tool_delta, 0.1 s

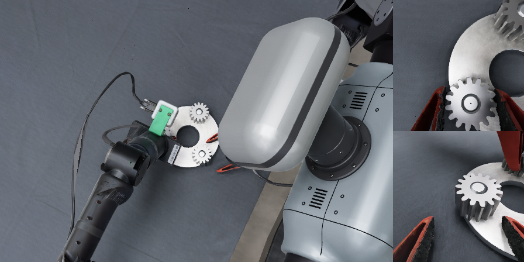R 49 1227 258, -85 43 -29, -33 -2 94, 59. L -72 1212 295, 22 87 44, 89 0 -45, 42. Camera 1242, 0 97 24, 100 0 0

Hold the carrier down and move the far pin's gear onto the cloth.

R490500499500496501499 L500500503500501500516
